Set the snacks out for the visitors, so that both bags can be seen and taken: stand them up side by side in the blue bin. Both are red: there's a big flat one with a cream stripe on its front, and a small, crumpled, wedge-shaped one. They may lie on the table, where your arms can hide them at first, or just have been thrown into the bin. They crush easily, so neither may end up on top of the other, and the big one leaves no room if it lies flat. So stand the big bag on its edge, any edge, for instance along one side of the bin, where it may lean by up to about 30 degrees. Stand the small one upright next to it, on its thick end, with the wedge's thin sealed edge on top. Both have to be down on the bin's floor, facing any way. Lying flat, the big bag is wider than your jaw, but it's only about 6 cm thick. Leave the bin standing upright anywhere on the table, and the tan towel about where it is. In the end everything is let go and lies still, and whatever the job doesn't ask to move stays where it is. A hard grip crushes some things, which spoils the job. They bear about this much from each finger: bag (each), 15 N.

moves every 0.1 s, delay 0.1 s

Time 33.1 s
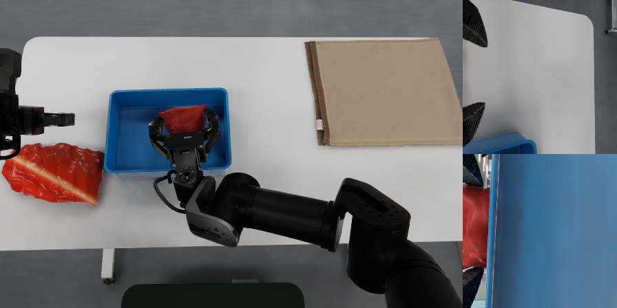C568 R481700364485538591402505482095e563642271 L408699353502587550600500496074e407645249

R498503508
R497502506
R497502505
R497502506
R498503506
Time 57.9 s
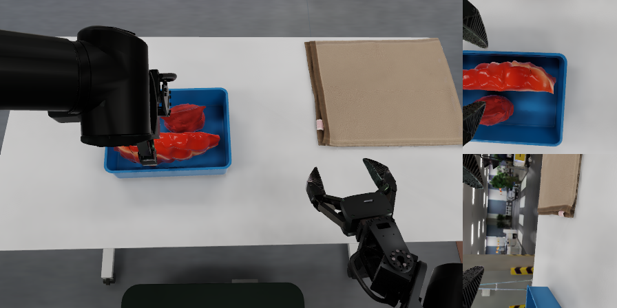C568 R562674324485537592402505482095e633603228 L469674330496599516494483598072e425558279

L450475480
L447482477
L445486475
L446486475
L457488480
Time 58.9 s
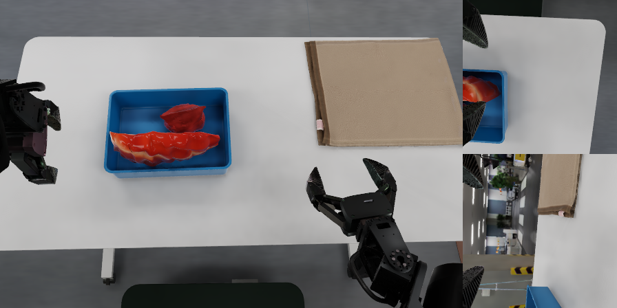C568 R562674324485537592402505482095e633603228 L432660315496598517494483598072e394550250

hold
hold
hold
hold
hold
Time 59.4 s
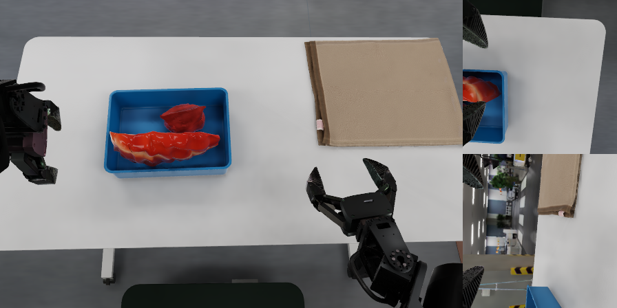C568 R562674324485537592402505482095e633603228 L432660315496598517494483598072e394550250

hold
hold
hold
hold
hold
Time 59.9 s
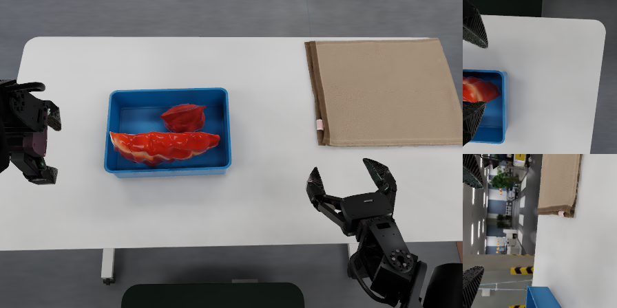C568 R562674324485537592402505482095e633603228 L432660315496598517494483598072e394550250

done
